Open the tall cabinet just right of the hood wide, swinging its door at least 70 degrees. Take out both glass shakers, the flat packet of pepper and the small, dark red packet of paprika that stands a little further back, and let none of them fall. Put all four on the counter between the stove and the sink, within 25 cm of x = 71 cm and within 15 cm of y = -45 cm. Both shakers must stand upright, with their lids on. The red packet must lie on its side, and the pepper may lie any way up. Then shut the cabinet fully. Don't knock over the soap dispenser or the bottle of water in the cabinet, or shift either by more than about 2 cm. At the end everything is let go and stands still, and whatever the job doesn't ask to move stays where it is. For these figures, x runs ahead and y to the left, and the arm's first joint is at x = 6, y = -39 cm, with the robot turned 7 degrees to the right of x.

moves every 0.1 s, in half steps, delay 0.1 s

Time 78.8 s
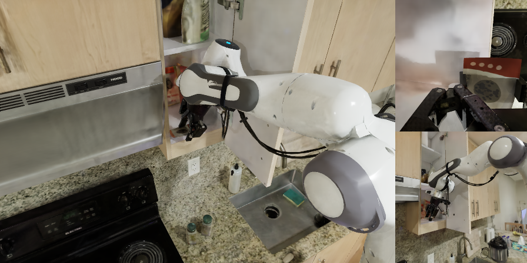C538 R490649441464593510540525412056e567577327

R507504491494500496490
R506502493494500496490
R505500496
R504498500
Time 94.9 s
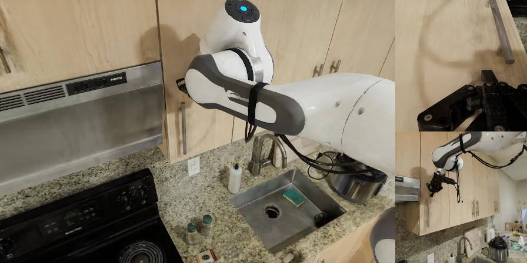C538 R496605434470580553412499452000e577570299

R530496455485504488500
R550496422475502484500
R566496403464502479529
R574496396457502477529
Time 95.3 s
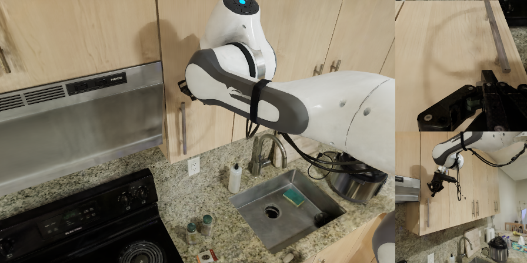C538 R499606428475585546412500453002e577570297

R573502403453502477540
R565508412451500478540
R556512426454498479540
R547514438454496481540
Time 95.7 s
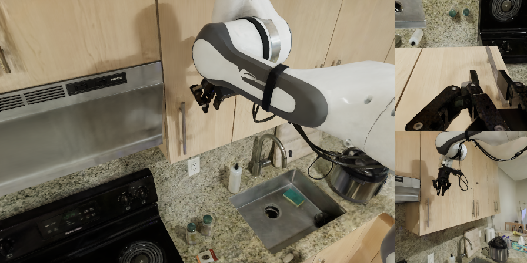C538 R511606413488596527411501455035e578570295

R533512458465496485540
R522510473472496489539
R511506490483496494530
R503502497488496496521
